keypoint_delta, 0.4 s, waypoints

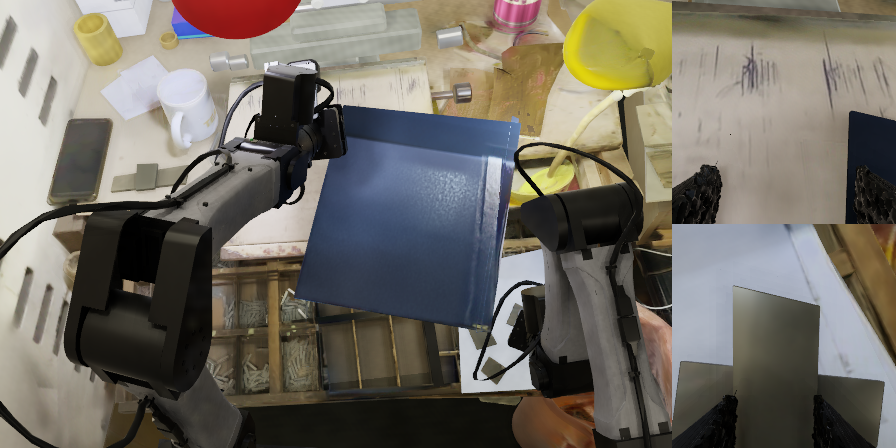R 267 1017 393, 18 78 60, 92 9 -39, 37. L -88 686 581, 12 63 77, 99 -14 -4, 61. Camera 816, -7 86 51, 100 8 0

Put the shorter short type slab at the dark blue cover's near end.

R507445494523503489457496520 L437466496520467508532473525
